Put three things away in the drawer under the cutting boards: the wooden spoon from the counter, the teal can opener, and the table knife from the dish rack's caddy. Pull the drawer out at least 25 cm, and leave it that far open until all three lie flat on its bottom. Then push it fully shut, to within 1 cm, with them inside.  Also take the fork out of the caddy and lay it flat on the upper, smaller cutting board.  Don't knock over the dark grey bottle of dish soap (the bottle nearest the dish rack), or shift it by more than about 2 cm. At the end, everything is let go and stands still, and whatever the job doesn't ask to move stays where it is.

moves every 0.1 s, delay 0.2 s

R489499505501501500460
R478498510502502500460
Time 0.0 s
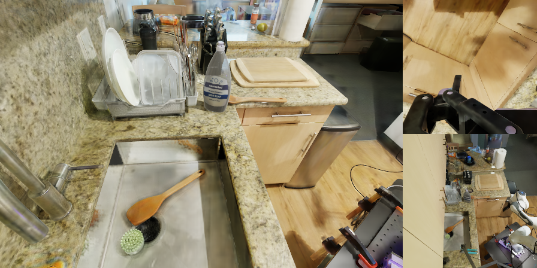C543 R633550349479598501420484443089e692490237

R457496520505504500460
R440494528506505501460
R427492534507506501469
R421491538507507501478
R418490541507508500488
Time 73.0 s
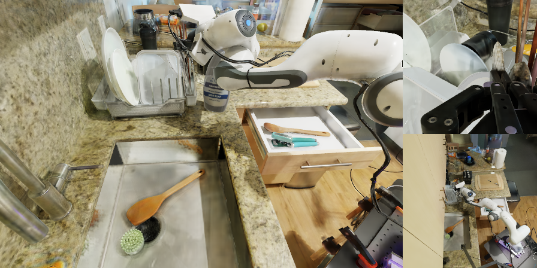C543 R477570450440544567578512562007e604552336

R498500498
R498500498
R498500498
R498500498
R498500498
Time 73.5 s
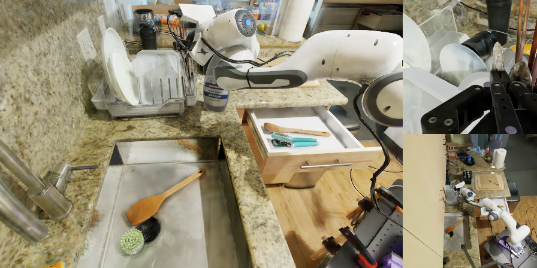C543 R476570449440544567578513561007e603552336

R499500499
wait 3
R499498499501499500494
R499496499502498499494
R499495499503498498494
R500493499504497498494
R500489500505497497494
R500486500506496497494
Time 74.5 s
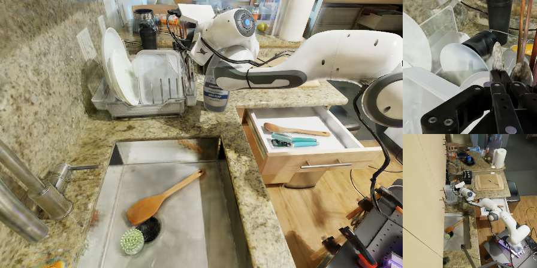C543 R476569449440544567578512561007e603552336

R501481500507497498494
R502477501507497499494
R503471501508497500494
R504464501508497502494
R504453501509497504494
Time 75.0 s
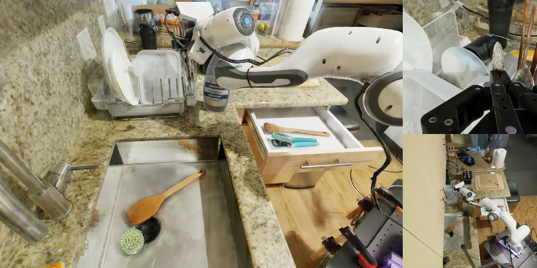C543 R475567448441543568578508562007e603550336

R505442501509497505494
R505432501510497506494
R505425500511497507494
R506421500512497507494
R507419501512497507494
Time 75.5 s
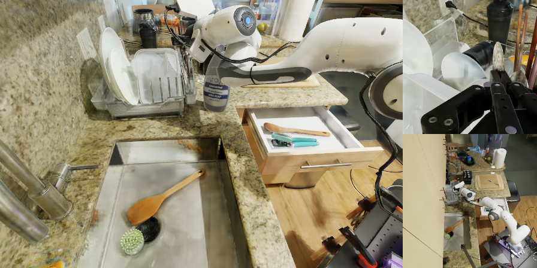C543 R475562448440539570578507562007e605546337

R508423501511497506494
R508427502511498506494
R508438503509498504494
R508453503507498503494
R506478502505498500494
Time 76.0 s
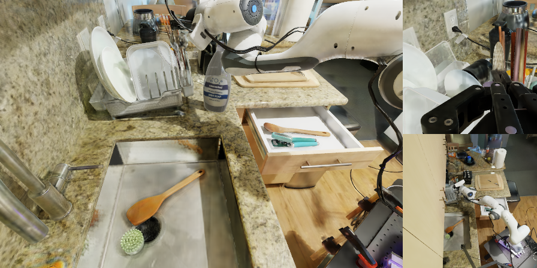C543 R475545447438529573577508563007e606539336

R505496502503498499494
R505503503502498498494
R504503502502497498494
R503500501502498499494
R503499501502498499494
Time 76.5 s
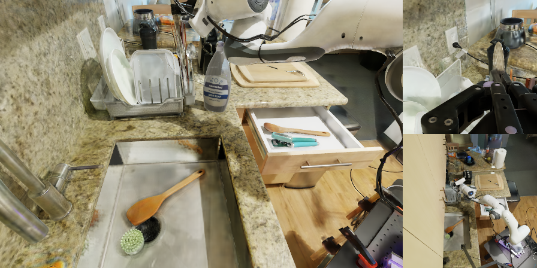C543 R476537447437525574577507563006e606536336

R502498501
R501498500
R500498499
R500498498
R500499499
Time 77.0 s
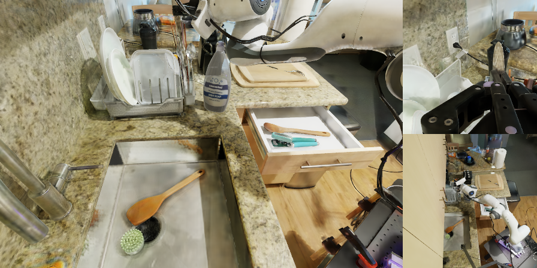C543 R477537448436524573576506565006e607536337

hold
hold
hold
hold
hold
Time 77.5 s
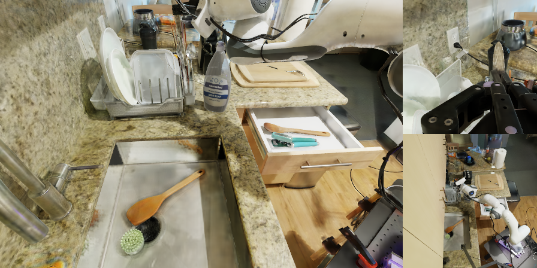C543 R477536448436524573576505565006e607534337

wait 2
R507493498502501499494
R514486496503503497494
R528480498504507497494
R540476500503510498495
R553476503501515500494
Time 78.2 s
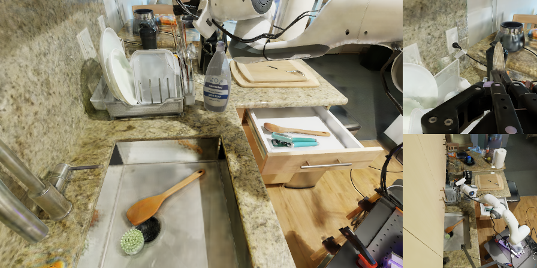C543 R479535447437523574576501565006e609531336

R563478505499517501494
R572485508497521502495
R577490511496525502495
R583498514495529501495
R586504515495531500495
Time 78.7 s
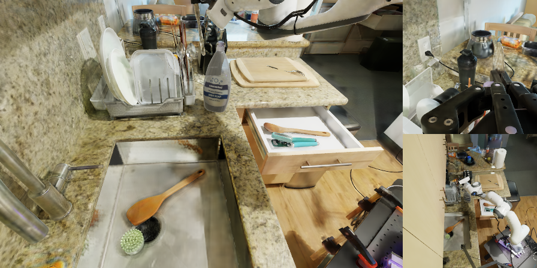C543 R497527452450521584586498551006e614510329

R588513511492533501495
R589519506489534503495
R585529493484534505495
R581537481481534507495
R573545468478532509495
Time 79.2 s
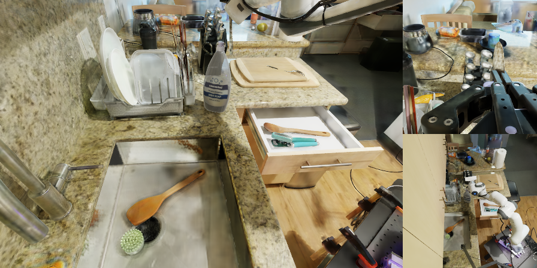C543 R530530460486528595599500514006e622496320

R567550459475530510495
R563552454474529511495
R561552453474528512495
R561551454474528512495
R561551455474528512495
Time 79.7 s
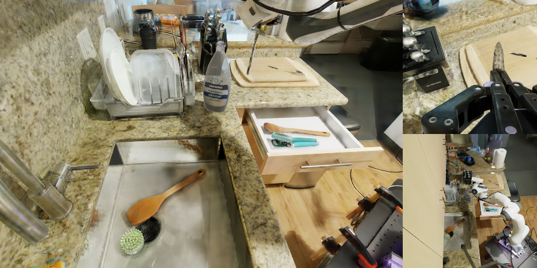C543 R558548450518555581596510473006e627489314

R559550456475528512495
R557550456476527512495
R554551455477527512495
R552551455478527512495
R549552454479526511495
